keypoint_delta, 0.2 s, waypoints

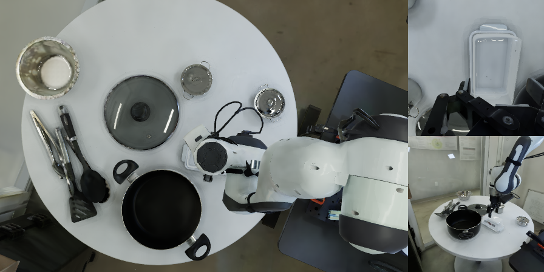R 11 1291 -1, 0 100 0, -16 0 -99, 88. Camera 1393, -1 100 5, 100 1 0

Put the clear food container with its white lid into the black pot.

R498504502499500495500500503
